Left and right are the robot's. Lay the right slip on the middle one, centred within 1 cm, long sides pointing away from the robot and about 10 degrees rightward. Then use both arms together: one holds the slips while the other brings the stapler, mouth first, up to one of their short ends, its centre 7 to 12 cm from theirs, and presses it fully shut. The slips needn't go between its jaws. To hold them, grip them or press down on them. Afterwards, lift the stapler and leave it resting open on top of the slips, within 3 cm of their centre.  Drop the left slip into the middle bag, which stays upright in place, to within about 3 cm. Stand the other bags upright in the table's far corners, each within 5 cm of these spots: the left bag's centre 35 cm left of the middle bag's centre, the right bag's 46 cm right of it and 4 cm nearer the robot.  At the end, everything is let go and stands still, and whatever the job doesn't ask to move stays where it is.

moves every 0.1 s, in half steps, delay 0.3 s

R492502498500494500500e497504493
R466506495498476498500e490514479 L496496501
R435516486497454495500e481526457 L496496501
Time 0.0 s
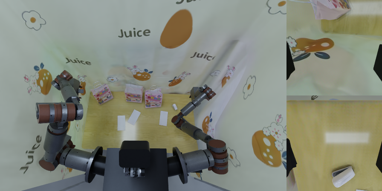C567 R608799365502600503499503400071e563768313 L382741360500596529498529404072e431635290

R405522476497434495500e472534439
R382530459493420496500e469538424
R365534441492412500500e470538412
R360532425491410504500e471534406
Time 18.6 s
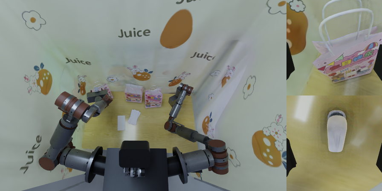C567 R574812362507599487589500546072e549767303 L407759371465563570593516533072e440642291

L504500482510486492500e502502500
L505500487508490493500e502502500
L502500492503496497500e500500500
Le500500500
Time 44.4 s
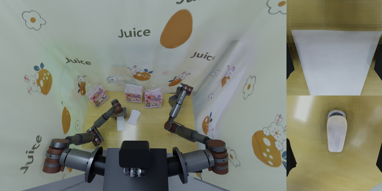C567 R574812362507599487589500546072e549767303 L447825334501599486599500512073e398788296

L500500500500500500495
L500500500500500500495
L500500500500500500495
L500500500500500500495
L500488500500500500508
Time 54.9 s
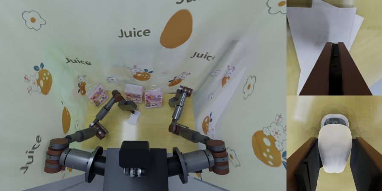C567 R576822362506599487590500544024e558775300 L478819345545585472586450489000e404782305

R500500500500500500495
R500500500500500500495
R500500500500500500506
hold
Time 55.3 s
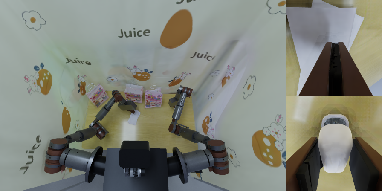C567 R576822362506599487590500544024e558775300 L478819345545585472586450489000e404782305

hold
R500484500 L500508500
R500470500 L500516500
R481474484500504500500e510510492 L500516500
R460482465502508500500e503518474 L500512500e470498514
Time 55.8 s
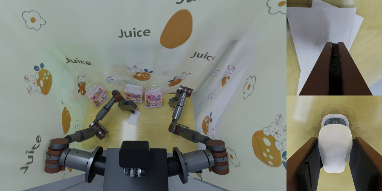C567 R576822362506599487590500544024e558775300 L478819345545585472586450489000e404782305

R446490454502510500500 L500508500e466496517
R436496447500512500500 L494506501
R424500443500514502500 L498504502
R417500439500514502500e483514445 L500504500
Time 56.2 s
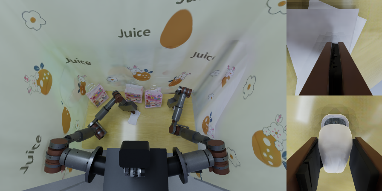C567 R570817357505599487592500540024e557777297 L479822344546584472586450489000e401782306

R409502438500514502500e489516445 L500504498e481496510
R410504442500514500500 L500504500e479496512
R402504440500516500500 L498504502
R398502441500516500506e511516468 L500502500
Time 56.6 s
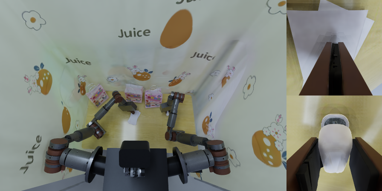C567 R553816345503599486596501529024e550778285 L478823344546585472586450489000e399781307

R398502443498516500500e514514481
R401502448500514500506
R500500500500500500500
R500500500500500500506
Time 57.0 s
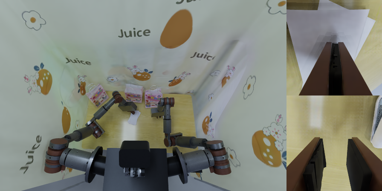C567 R531816332501599486599501514018e548780277 L478824344545585472586450489000e397781308

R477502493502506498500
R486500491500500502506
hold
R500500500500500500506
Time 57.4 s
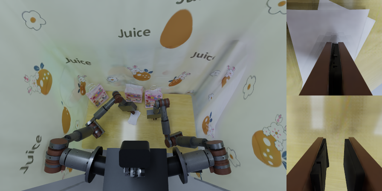C567 R524817329501599487599500510013e550781276 L478824344545585472586450489000e397781308

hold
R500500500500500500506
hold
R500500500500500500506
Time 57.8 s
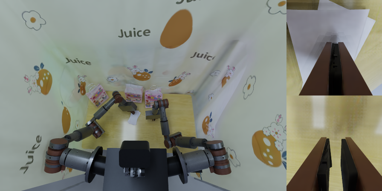C567 R523817328501599486600501510008e548780275 L478824344545585472586450489000e397781308

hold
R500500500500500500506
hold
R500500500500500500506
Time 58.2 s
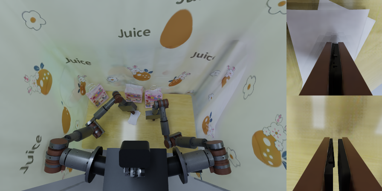C567 R523817328501599486600501510003e548780275 L478824344545585472586450489000e397781308

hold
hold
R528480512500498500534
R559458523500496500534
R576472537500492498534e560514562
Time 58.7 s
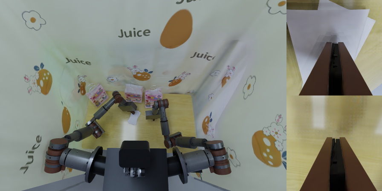C567 R523817328501599486600501510000e549780275 L478824344545585472586450489000e397781308

R585492545500490498519e576518565
R590496550500490498523
R586496547498488498519
R549496527500494498500
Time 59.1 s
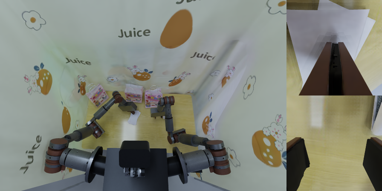C567 R535811333501599486599501515050e557782283 L478824344545585472586450489000e397781308

R513498507
hold
hold
hold
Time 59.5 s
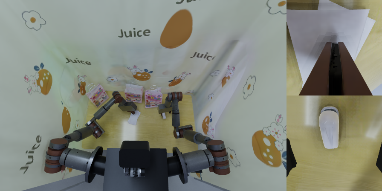C567 R549811341504599486598499521072e567784292 L478824344545585472586450489000e397781308

R496522499500496500495
R490542498500492500495
R493540496498494500491
R497532497498496500491
R500530498500498500491
R500528498500500500491
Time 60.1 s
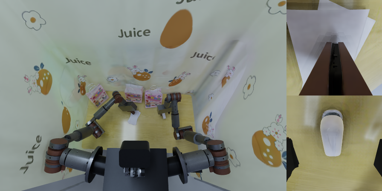C567 R548816341504599486597499524065e568785289 L478824344545585472586450489000e397781308

R500514498498500500491
R500502498500500500491e511502504
R500500500500500500491e511502504
R502500500500500500491
